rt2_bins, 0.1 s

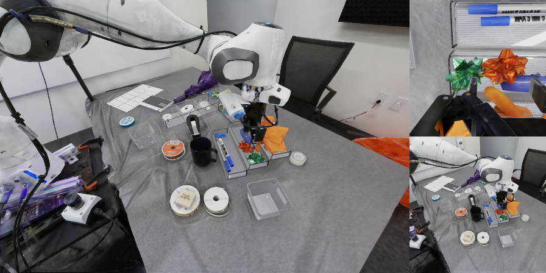R 671 -390 125, -1 -2 -100, 43 90 -2, 65. Camera 307 -658 536, 40 62 -67, 81 -58 -6

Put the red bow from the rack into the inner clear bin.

0 128 128 128 128 128 128 67
